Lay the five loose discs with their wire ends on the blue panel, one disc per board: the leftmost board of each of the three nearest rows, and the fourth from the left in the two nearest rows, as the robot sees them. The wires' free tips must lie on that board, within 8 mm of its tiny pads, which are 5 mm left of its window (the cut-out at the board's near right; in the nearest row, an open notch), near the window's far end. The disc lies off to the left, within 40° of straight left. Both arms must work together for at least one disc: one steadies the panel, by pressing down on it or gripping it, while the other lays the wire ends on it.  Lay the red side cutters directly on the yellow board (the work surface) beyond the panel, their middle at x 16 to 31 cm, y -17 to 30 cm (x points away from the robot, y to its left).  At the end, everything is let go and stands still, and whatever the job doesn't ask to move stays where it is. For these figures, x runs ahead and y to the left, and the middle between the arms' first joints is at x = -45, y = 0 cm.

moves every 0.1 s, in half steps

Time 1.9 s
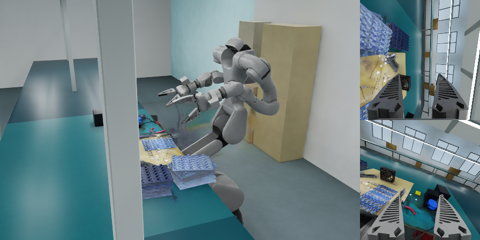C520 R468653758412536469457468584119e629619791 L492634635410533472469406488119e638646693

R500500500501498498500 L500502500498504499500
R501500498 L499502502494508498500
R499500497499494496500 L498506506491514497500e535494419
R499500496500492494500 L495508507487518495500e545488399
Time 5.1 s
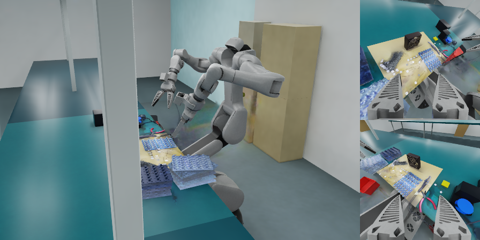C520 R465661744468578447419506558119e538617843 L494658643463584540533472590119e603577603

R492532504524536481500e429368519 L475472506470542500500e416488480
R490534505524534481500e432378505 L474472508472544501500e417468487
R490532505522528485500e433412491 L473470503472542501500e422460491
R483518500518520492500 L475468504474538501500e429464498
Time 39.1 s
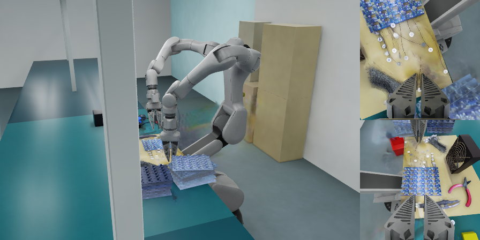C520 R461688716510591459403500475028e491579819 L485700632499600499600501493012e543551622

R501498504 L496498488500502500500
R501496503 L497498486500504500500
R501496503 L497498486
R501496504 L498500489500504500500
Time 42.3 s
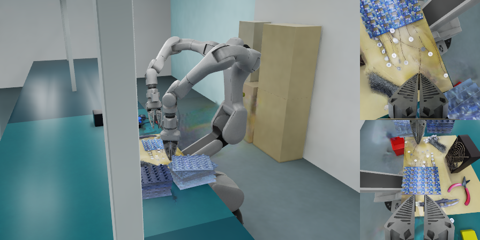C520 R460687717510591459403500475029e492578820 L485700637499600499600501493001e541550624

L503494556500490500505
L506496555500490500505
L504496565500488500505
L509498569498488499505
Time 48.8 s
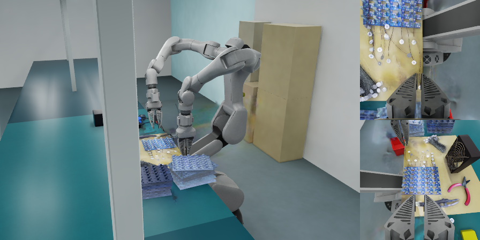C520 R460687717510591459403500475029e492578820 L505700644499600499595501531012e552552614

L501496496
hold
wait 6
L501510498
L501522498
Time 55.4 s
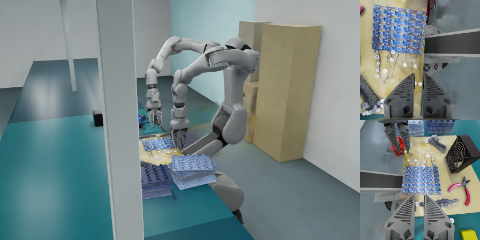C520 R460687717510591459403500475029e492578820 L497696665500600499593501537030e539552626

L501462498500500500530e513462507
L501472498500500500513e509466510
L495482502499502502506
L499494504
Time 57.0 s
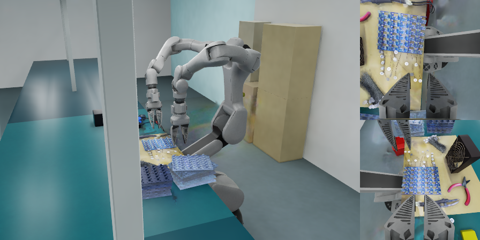C520 R460687717510591459403500475029e492578820 L497690665499600498593501537059e540546627

done
